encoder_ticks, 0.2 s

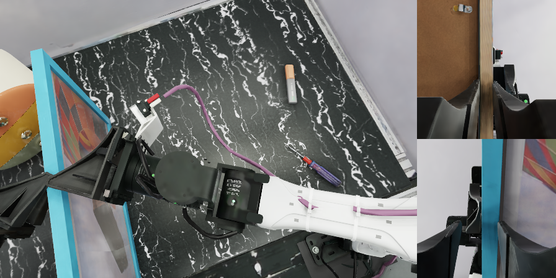R joints 57 96 75 20 2 91, 275 170 339, 58 82 -2, 0 -2 -100, 43. L joints 12 57 44 11 57 -88, 291 210 329, 72 -69 -1, 1 0 100, 15. Camera 142 2 757, 27 -10 -96, -35 -94 0
2699,3144,2897,2274,2074,3078,43,2190,2698,2545,2179,2698,1042,15

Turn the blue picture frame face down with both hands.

2698,3114,2851,2251,2095,3049,44,2194,2698,2547,2178,2679,1033,0
